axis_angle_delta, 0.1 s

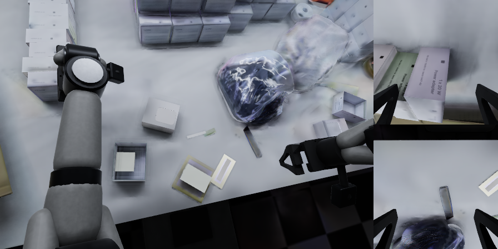R 301 -179 139, -1 1 -100, 0 100 1, 89. L 596 358 77, 14 35 -93, -99 3 -13, 89. Camera 295 210 608, 27 -24 -93, -18 -96 19

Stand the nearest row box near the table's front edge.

right position: -0.1 0.0 -0.2; gripper: 8.9
left position: 0.2 0.0 -0.3; rotation: 0.24 -0.97 0.00 0.7; gripper: 9.0
